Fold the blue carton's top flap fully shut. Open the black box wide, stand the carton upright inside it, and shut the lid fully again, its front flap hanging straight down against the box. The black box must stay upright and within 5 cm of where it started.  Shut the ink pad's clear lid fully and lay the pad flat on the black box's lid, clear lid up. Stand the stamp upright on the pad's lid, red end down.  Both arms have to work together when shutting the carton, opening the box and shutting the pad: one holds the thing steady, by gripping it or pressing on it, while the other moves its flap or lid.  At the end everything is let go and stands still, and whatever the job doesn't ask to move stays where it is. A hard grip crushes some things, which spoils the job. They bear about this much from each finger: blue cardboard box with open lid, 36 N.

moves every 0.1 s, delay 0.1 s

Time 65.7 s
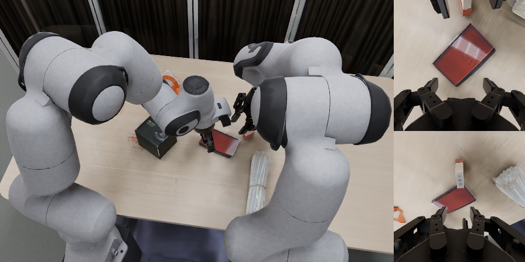C558 R536749413457588480542500409045e551617334 L509764408509599507521505402085e445618356

R513496505501497498500 L501501506499518503500
R512497505500497499500 L500502506499517503500
R513497506500497499500 L501502508499517503500
R514499507 L501502507499518503500
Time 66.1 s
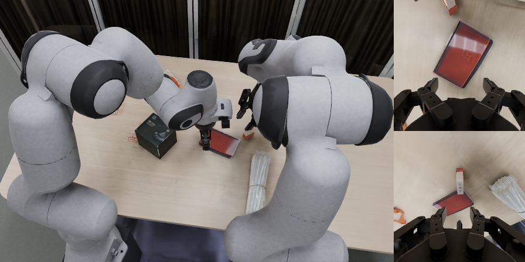C558 R542748415460589479546500411045e552617335 L510765411506600504494505400085e445620360

R513500507501498499500 L500502507498518503500
R512500505500497499500 L500501507499516503500
R511501505 L501500506499513502500
R509500504500498499500 L501501503499511502500
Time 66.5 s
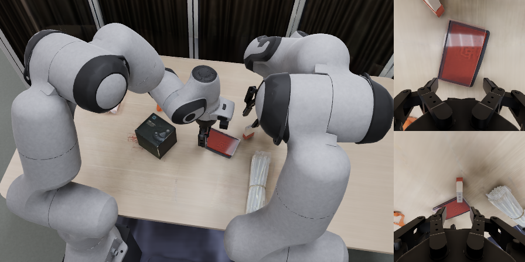C558 R547748418462590478548500412045e554618336 L510766413503600502471503404085e445621363

R505500502 L500500502499506501500
R504500501 L500500503500505501500
R505500502500499499500 L500500502500508501500
R508500504 L500500503499509502500
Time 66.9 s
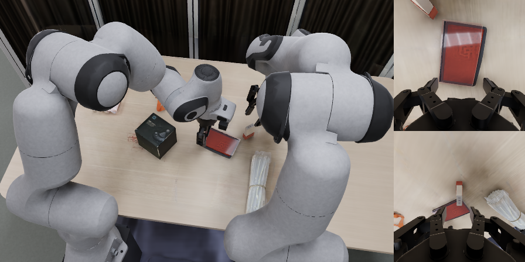C558 R549748419463590478550499413045e554619337 L510767414501600501461501408085e445622364

R507500504501499500500 L500500504499508501500
R505500502 L501499503500505501500
hold
hold
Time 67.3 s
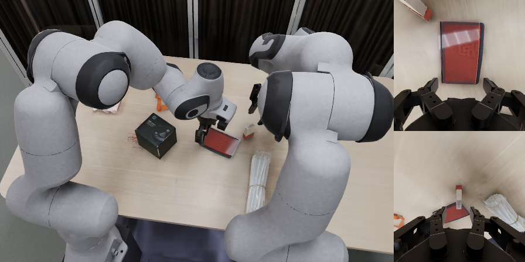C558 R551748420463591479550500414045e555619338 L510767415500600500454500411085e445623365

hold
hold
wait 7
R500512500 L500507499
R501521500 L500513499
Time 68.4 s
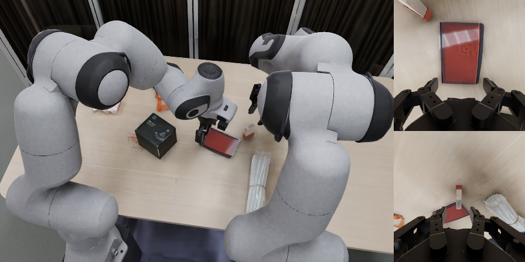C558 R551748419463591479550500414045e555620338 L510767415500600500454500411085e445623366

R501524500 L501515500
R498516500 L502512501
R495509499 L502508502
R495509498 L501508501
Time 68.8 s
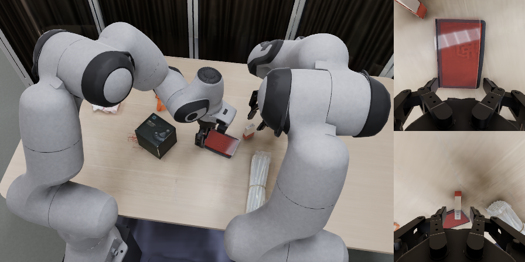C558 R551756419463591479550500414045e555622342 L510771415500600500454500411085e446625368

R498507499 L501506501
R499505501 L501503501500501500460
R498505500 L502501501500501500460
R497507499 L501501501500500500460
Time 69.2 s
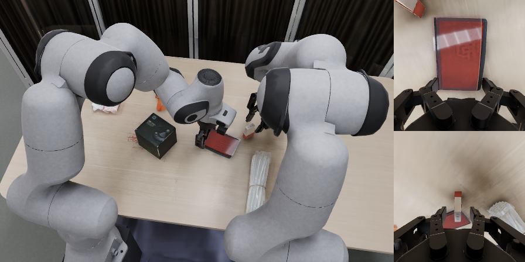C558 R550758418463591479550500414045e555623343 L510773415500600500453500412079e447626369

R496508499 L501502500500500500460
R496507500 L501502500500500500460
R498504500500500500460 L501502500500500500460
R499503500500500500460 L501502500
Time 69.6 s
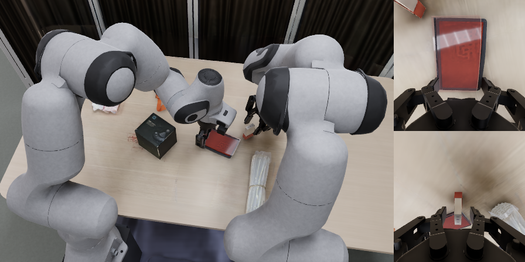C558 R548761418463591479550500414042e555623344 L510773415500600500453500412077e447626369

R500501501500500500460 L500502500
R499501501500500500467 L500502500
R499501501500500500476 L500502500
R499501500499500500485 L500502500
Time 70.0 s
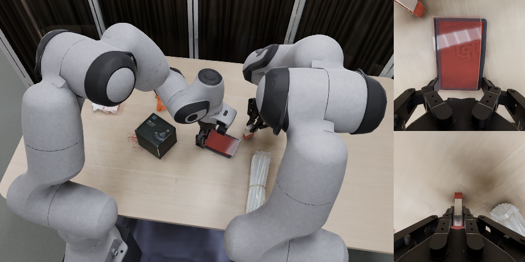C558 R548761418464591479550500414014e555624344 L510773415500600500453500412077e447626369

R500501500499500500487 L500502500
R500501500499500500487 L500502500
R500501501500500500487 L500502500
L500502500
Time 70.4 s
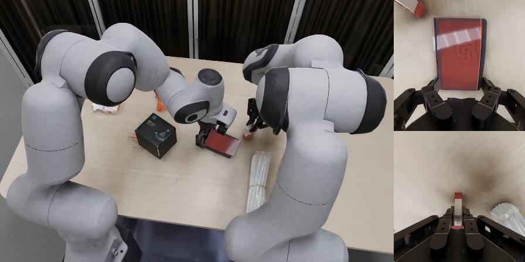C558 R548761418463591478550500414014e555623344 L510773415500600500453500412077e447626368

L500502500
L500502500
L500502500
L500502500
L500502500
R500488500 L500490500
R499476499 L499477500
R484465495 L489460501500502500490
R469464490 L477451500500504500490
R460469488 L469454500499504500490
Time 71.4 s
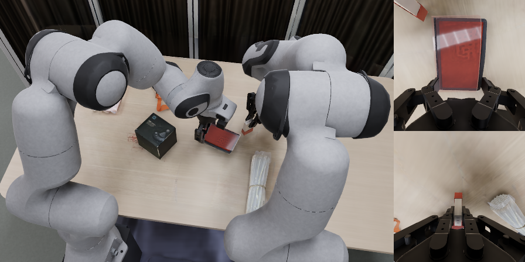C558 R542751417464591479551500414014e553619338 L506760416500600501451500413077e442620360

R460470489 L469457499499504500490
R468471490 L471469499500504500490
R471474491 L470478499500504500490
R476480492 L472487499
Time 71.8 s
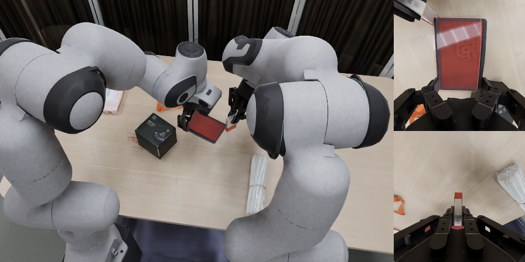C558 R528740414464591479550500414014e548614329 L494747417499600500446500416077e437612345

R476480492 L470491501500503499490
R475478492 L466493501500503500490
R474477492 L464497500500503500490
R474478492 L465497502500503500490
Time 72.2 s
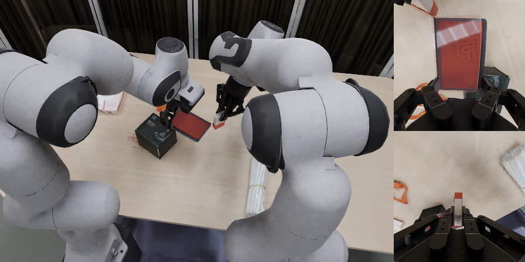C558 R517732412464591479550500414014e545612323 L480744418499600500442500418077e434610338

R474480491 L466498501500503499490
R474480491 L464499500500503500490
R472484491 L466499501501503500490
R474489491 L472499501
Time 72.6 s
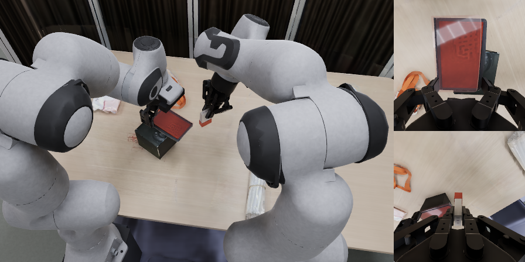C558 R506725409464591479550500414014e543611318 L466744419500600500439500421077e433609334

R478493492 L477499500500502500490
R483494494 L481500500
R490494496 L489499500
R496496497 L494503499
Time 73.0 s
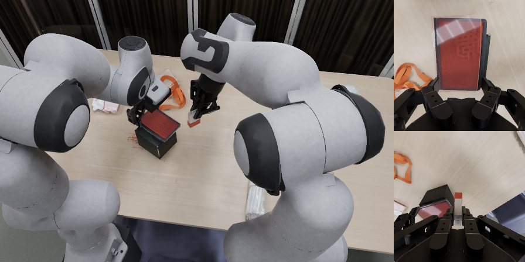C558 R499724407464591479551500414014e542610317 L459745420500600499438499422077e431609333

R500497498 L496506499501501500490
R500497498 L496508499
R500497498 L495507500
R500498498 L497503500
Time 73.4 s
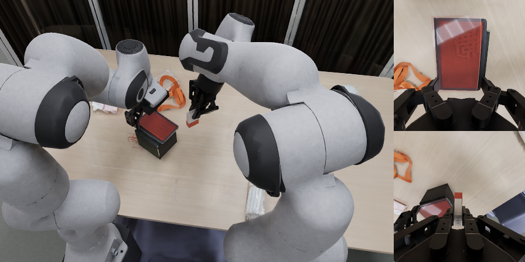C558 R499723407464591479550500414014e542610316 L458747419500600500437500422077e431609335

L498503501
L499505500
L499507500
L499504500
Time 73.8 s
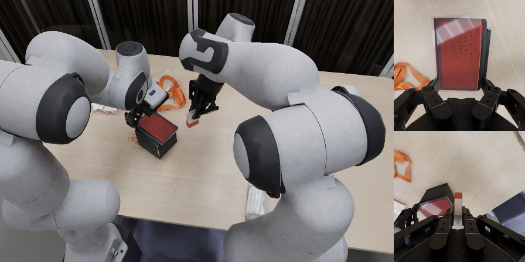C558 R499723407463591479550500414014e542610316 L457750419500600500437500422077e431609337

hold
L498500499
L498500499
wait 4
L500500499500500500514
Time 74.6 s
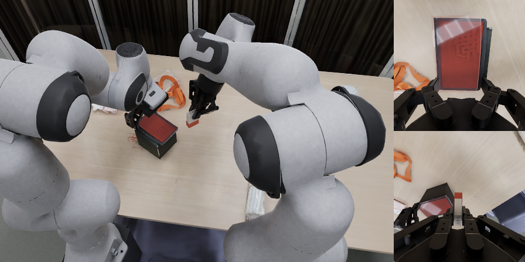C558 R499723407463591479550500414014e542610316 L457750420500600500437500422077e431609337

L500500499500500500509
L500498499500500500509
L501496500
R491502502 L501484501
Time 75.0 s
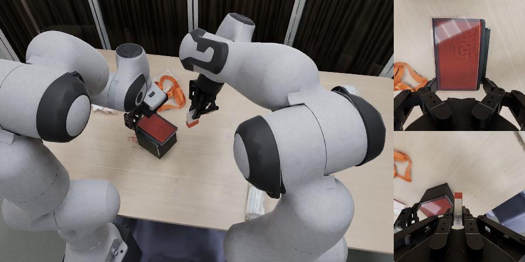C558 R499723407463591479550500414014e541610316 L457750419499600500437500422085e431609335

R482504503 L501474501
R471506506 L490470497
R468508507 L480474492
R471506507 L476482490
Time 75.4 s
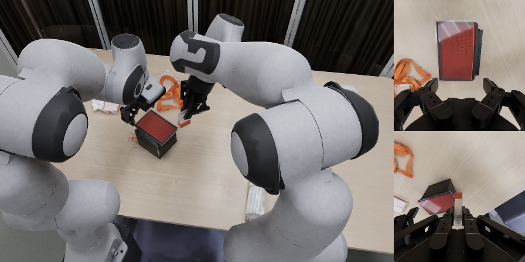C558 R489725408463591478551500414014e540611319 L452740418499600500437499422085e431608325

R473506506 L478482490
R474506506 L478480490
R471507506 L473479490
R482505504 L484486494
